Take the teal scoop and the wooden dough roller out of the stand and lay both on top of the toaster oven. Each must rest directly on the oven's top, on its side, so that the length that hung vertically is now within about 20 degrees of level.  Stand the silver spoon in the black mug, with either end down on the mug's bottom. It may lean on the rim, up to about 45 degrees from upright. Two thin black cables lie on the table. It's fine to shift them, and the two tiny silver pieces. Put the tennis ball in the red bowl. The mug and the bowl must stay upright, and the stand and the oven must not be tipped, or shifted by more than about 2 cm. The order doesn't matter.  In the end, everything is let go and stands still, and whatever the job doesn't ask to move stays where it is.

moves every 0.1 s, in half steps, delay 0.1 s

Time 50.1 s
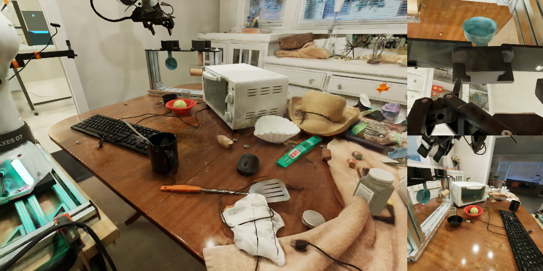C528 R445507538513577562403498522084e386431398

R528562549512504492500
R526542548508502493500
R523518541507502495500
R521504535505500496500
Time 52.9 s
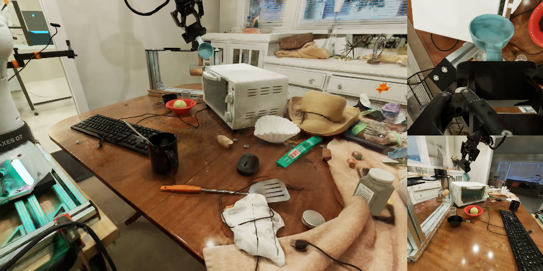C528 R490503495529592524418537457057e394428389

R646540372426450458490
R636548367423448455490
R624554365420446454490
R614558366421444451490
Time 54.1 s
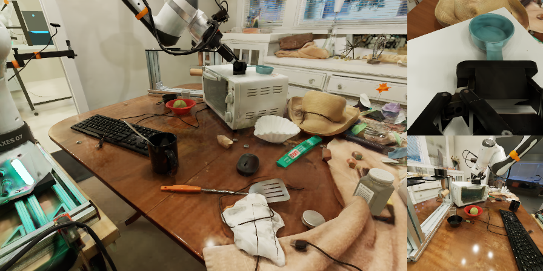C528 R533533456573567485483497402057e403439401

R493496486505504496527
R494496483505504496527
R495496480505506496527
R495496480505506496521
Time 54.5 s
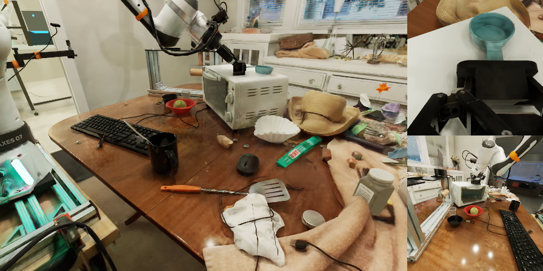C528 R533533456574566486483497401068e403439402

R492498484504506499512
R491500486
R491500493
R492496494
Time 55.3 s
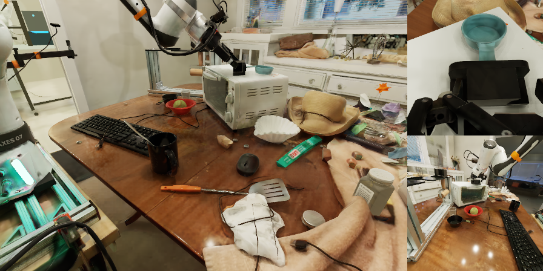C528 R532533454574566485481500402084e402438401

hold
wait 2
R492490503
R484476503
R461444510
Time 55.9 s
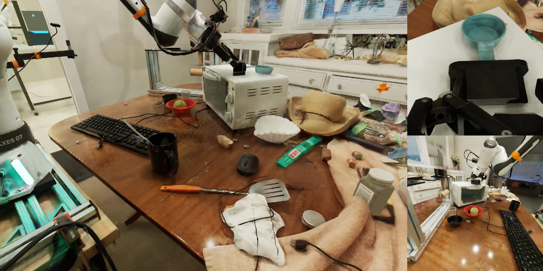C528 R532533454574566485481500402084e402438401

R440414511500502500500
R419400529517518511500
R404396547533534522500
R406420565551552535500
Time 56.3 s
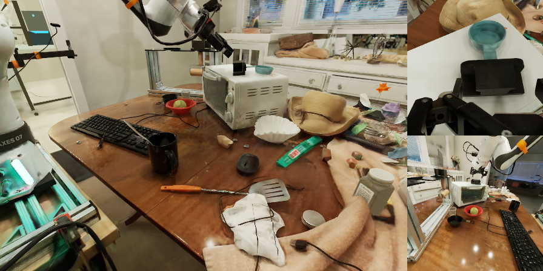C528 R524522458573567486477505403084e398433396

R415440579560560543500
R430456590565564545500
R441468597567568544500
R449472601567570544500
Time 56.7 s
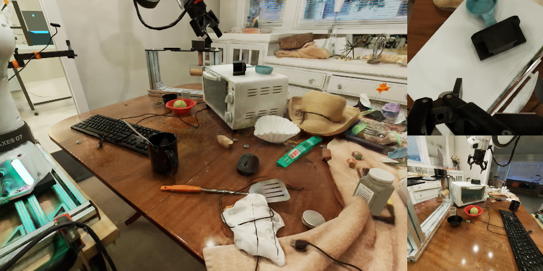C528 R509511470554584492448526418084e395429390

R452474604567572546500
R453474608567572546500
R452474610567572546500
R450474611567572546500
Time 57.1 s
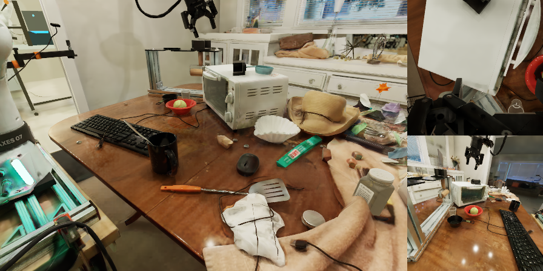C528 R500505484533594511418534454084e396429391

R448474612568572548500
R450474617570570547500
R454472622571570545500
R469490630563562539500
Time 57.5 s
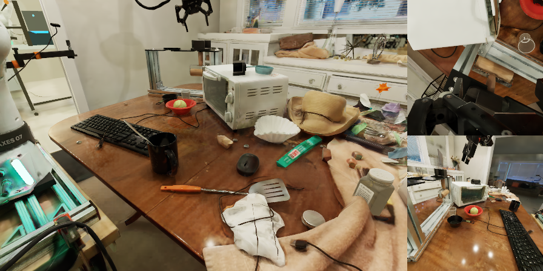C528 R491502498520593532403523492084e396429391

R481512634552552534500
R501530612533536522500
R519540589519522512500
R528530562510512505500
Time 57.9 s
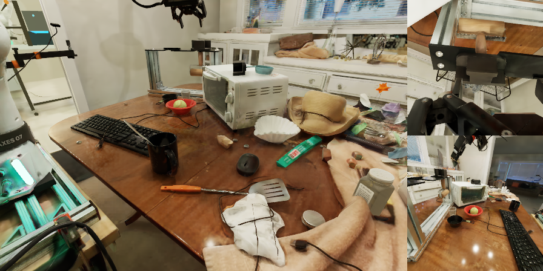C528 R484500516515584552403503523084e396431394

R530516542507508502500
R528506531505504502500
R523500524505504502500
R518500521
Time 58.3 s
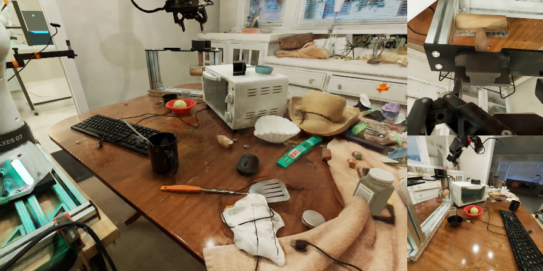C528 R486503520516583553404501527084e397434398

R516504520
R513506519
R509508514
R505504509
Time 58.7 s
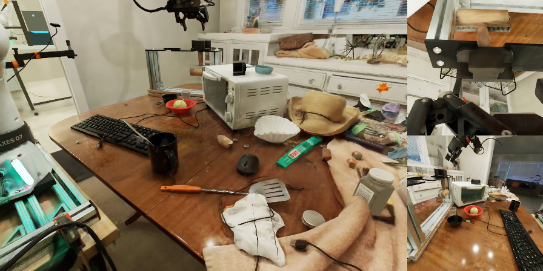C528 R487503522516582555404500528084e398435399

hold
hold
R497496497
R496498495
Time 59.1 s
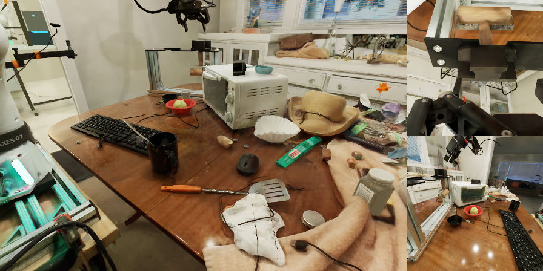C528 R488504523516582555404500528084e399437400

R495500493
R495500493
R495500493
R495500493
R496498495
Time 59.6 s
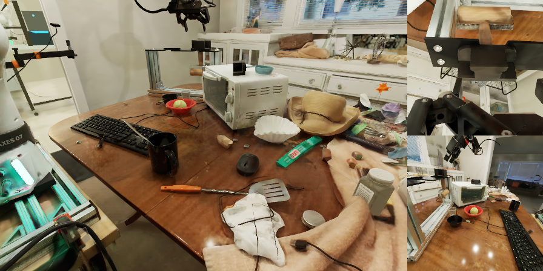C528 R488504523516582555404500528084e399436400

R496498495
R496498495
R496498495
R497500497
R497502497
R499502496
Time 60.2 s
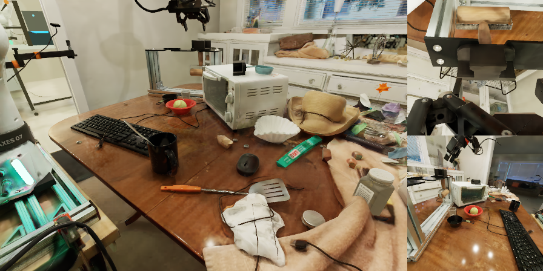C528 R488503523516582555404500528084e399436400

R499504496
hold
hold
hold
hold
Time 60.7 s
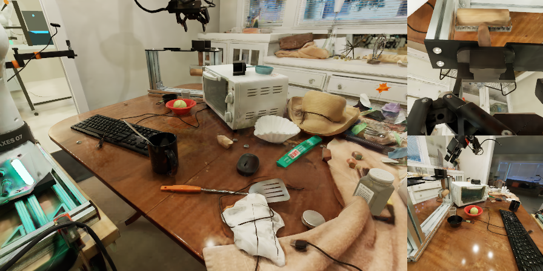C528 R488504522515582555404499528084e399436400

hold
R503510508505500496500
R505522513511500494500
R513546525522502490500
R521568535530502487500
R527574539526502489500
R533574539518502490500
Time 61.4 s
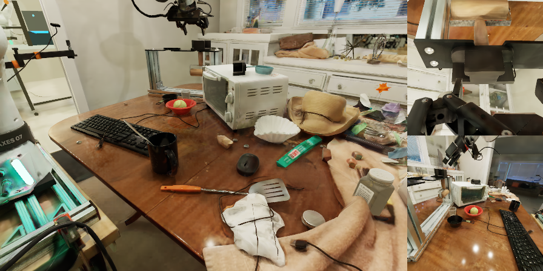C528 R487509526517576563404497529084e400437401

R534558537511502490500
R532540537507502491500
R529520534506500492500
R528506531504500492500
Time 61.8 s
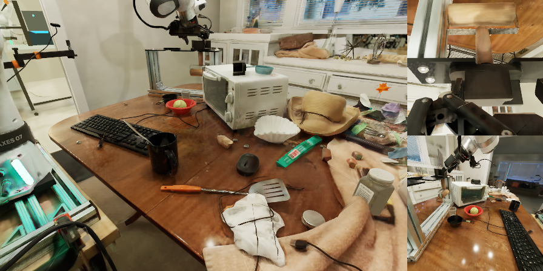C528 R488518529519573566405497530084e402440404

R526500525504500492494
R526500520504500492494
R526502519504500492489
R524504519504500492494
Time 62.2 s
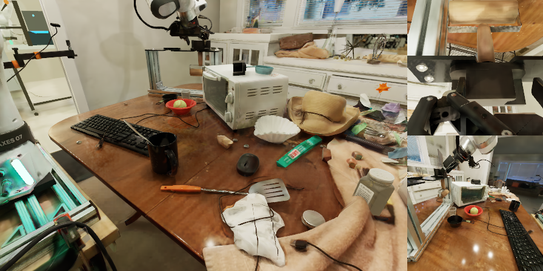C528 R489518530519572566405498530077e403442405

R521506516502500495460
R514506514501500497460
R508502510501500497460
R502498506502500499460
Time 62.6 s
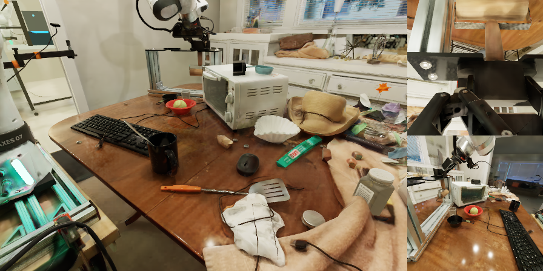C528 R492519532521571567405500530058e404443406

R493486498500500500460
R486472490500500500460
R461470456500500500460
R439468424499498498490
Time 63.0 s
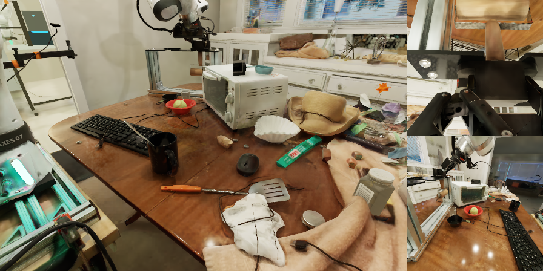C528 R492519533521571567405500530057e404443406

R389464403490492495490
R347458391480484492490
R314446394464472483490
R295440399452462479490
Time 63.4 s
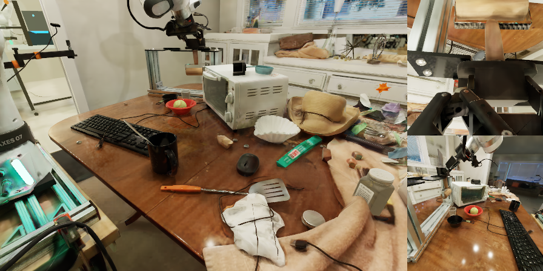C528 R483515526523573565404508525057e399436400

R329438408439452477490
R395438408431448472490
R502440408424446465490
R581440416422446460490
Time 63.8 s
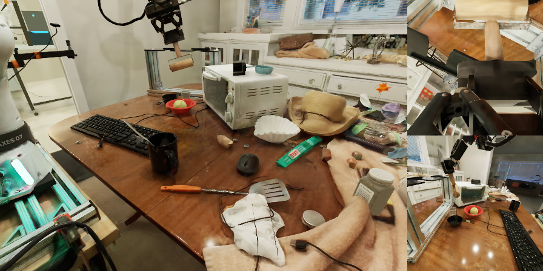C528 R460506519520585548404527492057e389427390

R632446434418444455490
R655452454418440453490
R665468463417440451490
R668480466416440449490
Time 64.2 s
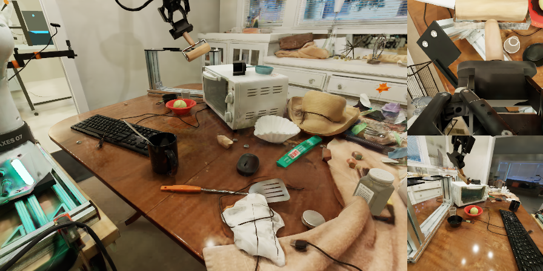C528 R475497509529593522421536451057e392430393

R666498458416440449490
R660506450416440449490
R652528432416440449490
R642544416418442448490
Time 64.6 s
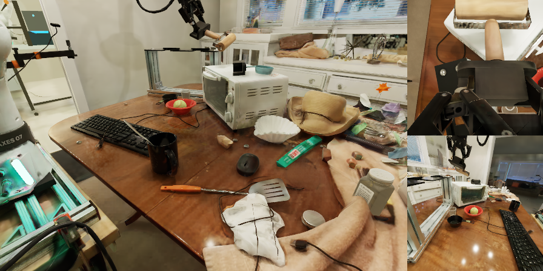C528 R497500505549587499454525415057e398440405

R609566423437456459490
R575586435455468469490
R540592450474482481490
R518588462486492490490
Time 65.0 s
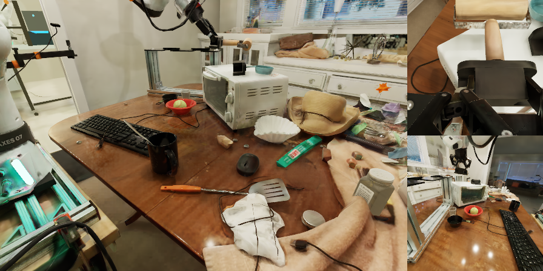C528 R512511498565575488477504403057e400445409

R508578468494498494490
R505570473499502492490
R508550474501506491490
R508532474503508490490
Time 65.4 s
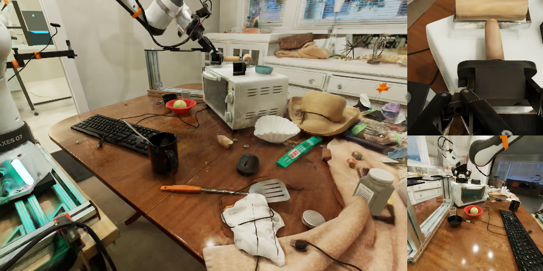C528 R513530496567573488484498401057e401449412

R510508475503508490490
R508500474502508493490
R505500473502508493527
R505500473502508493527
